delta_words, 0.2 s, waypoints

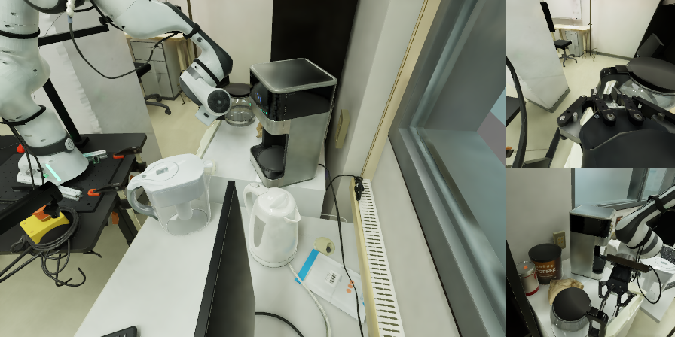R -166 522 1013, -18 46 87, 98 0 21, 38. Camera 645, 0 66 75, 100 0 0

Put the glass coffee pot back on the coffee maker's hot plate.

R left 2 down 4 near 1 ccw 1 open 1
